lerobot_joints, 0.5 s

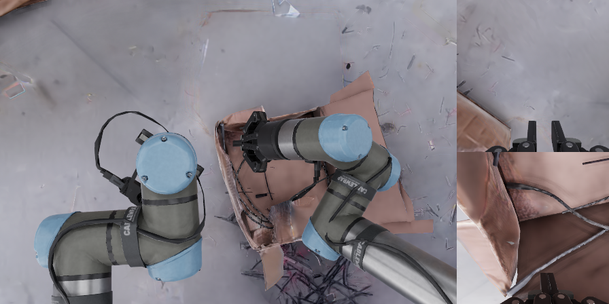R joints -45 -110 -110 -15 107 -204, 511 56 156, 15 58 -80, -96 27 1, 0. L joints -102 -97 -95 -74 101 218, 525 190 252, 10 21 -97, 75 63 21, 18. Camera 464 15 1062, 4 8 -100, -27 -96 -8
{"right_j1.pos": -45.2, "right_j2.pos": -110.2, "right_j3.pos": -110.3, "right_j4.pos": -14.9, "right_j5.pos": 107.4, "right_j6.pos": -203.6, "right_grip.pos": 0, "left_j1.pos": -102.0, "left_j2.pos": -96.9, "left_j3.pos": -94.8, "left_j4.pos": -74.2, "left_j5.pos": 101.2, "left_j6.pos": 218.3, "left_grip.pos": 20}

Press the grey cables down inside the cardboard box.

{"right_j1.pos": -44.3, "right_j2.pos": -113.1, "right_j3.pos": -107.9, "right_j4.pos": -15.7, "right_j5.pos": 107.6, "right_j6.pos": -217.9, "right_grip.pos": 0, "left_j1.pos": -102.0, "left_j2.pos": -96.9, "left_j3.pos": -94.8, "left_j4.pos": -74.2, "left_j5.pos": 101.2, "left_j6.pos": 218.3, "left_grip.pos": 21}
